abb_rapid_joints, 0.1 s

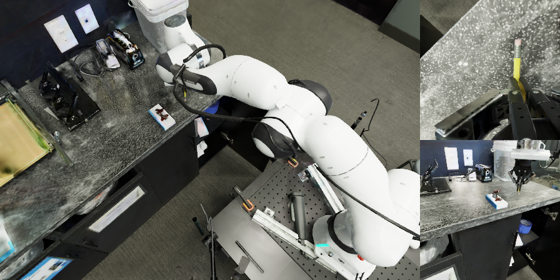R joints 12 60 -15 -54 13 113 34, 787 51 420, -1 0 -100, 57 82 -1, 7. Camera 173 422 1334, 35 -29 -89, -64 -77 0
MoveAbsJ [11.9,60.2,-15.3,-53.7,12.7,113.2,34.4], vmax, fine, tool0;
g_MoveTo 6.8;

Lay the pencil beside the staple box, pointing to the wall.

MoveAbsJ [11.9,60.2,-15.3,-53.9,12.7,113.8,34.4], vmax, fine, tool0;
g_MoveTo 0.1;
